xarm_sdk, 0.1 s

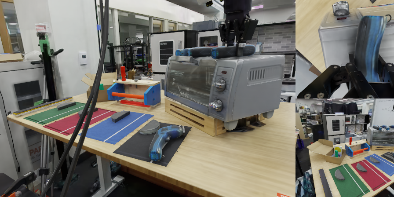R 642 -317 267, 0 0 -100, 66 75 0, 34. Camera -16 -410 305, 81 52 -28, 53 -85 -5
arm.set_servo_cartesian([641.6, -316.7, 266.9, 179.9, 0.1, 138.4])
arm.set_gripper_position(345)

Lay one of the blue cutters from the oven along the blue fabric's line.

arm.set_servo_cartesian([626.8, -303.7, 303.5, 179.9, 0.0, 139.9])
arm.set_gripper_position(0)
